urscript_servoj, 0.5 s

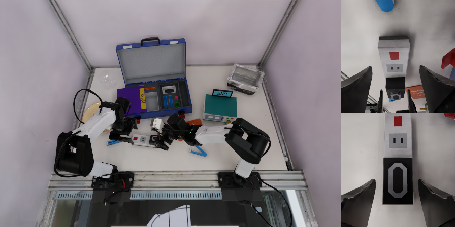R joints 57 99 47 18 -22 -13, 191 87 64, 11 85 -52, 99 -14 -1, 65. L joints -14 82 53 -62 -1 -95, 212 220 70, 0 1 -100, 99 -16 0, 73. Camera -179 -3 962, 50 3 -86, 0 -100 -3
servoj([0.9932, 1.7317, 0.8180, 0.3186, -0.3769, -0.2298]) # right
rq_move(58) # right
servoj([-0.2508, 1.4365, 0.9231, -1.0737, -0.0187, -1.6500]) # left
rq_move(34) # left

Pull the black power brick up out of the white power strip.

servoj([1.0007, 1.7751, 0.8011, 0.3999, -0.3586, -0.2118]) # right
rq_move(55) # right
servoj([-0.2537, 1.4841, 0.8130, -0.9264, -0.0061, -1.6637]) # left
rq_move(33) # left
